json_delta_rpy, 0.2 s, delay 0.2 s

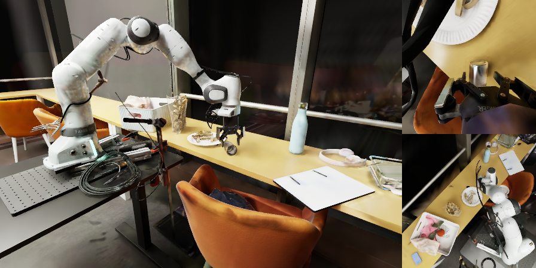R 543 -408 39, -1 -2 -100, 82 -57 1, 83. Camera -306 -961 466, 70 62 -34, 66 -75 -1

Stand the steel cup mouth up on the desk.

{"arm": {"position": {"x": -2.8, "y": -3.6, "z": -2.1}, "rotation": {"roll": 11.6, "pitch": -8.1, "yaw": -0.6}, "grip": 0.93}}
